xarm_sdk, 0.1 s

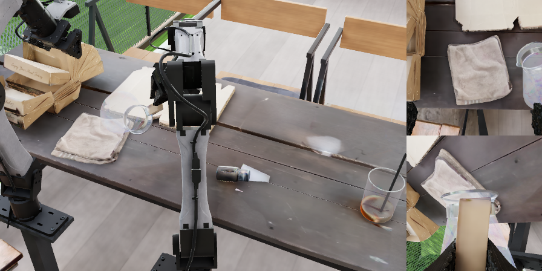R 360 65 177, -6 55 -83, -56 -71 -43, 22. L 280 278 312, 48 1 -88, 0 -100 -1, 94. Camera -534 -495 877, 71 33 -62, 43 -90 0
right.set_servo_cartesian([359.9, 65.0, 176.9, -152.9, 20.8, -28.3])
right.set_gripper_position(199)
left.set_servo_cartesian([280.0, 278.1, 312.4, -179.5, -28.6, -0.4])
left.set_gripper_position(850)

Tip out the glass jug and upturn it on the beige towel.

right.set_servo_cartesian([360.6, 119.3, 160.6, -154.1, 38.0, -37.1])
right.set_gripper_position(0)
left.set_servo_cartesian([279.9, 278.0, 312.5, -179.5, -28.6, -0.4])
